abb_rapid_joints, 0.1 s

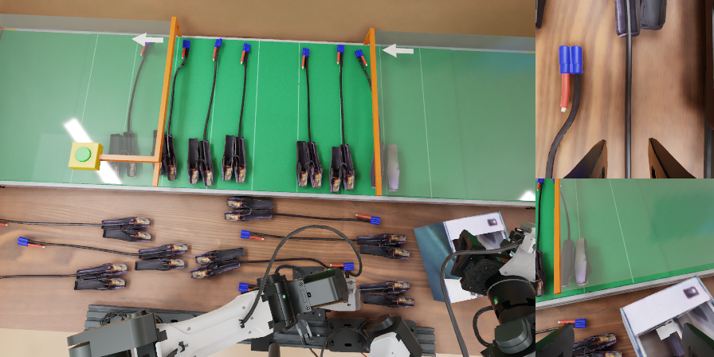R joints -56 47 61 -62 -32 -31, 193 -370 281, 75 -16 -64, -21 -98 0, 66. L joints -73 99 55 -17 6 13, 96 -136 59, 2 -49 -87, -100 -4 0, 26. Camera 145 3 858, 25 -1 -97, 3 -100 2
T_ROB_R: MoveAbsJ [-55.6,47.4,60.8,-62.3,-31.8,-31.4], vmax, fine, tool0;
T_ROB_R: g_MoveTo 66.5;
T_ROB_L: MoveAbsJ [-73.2,99.3,54.8,-17.2,6.5,12.9], vmax, fine, tool0;
T_ROB_L: g_MoveTo 26.3;

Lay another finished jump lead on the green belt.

T_ROB_L: MoveAbsJ [-73.1,100.9,52.4,-12.5,6.7,12.9], vmax, fine, tool0;
T_ROB_L: g_MoveTo 25.8;
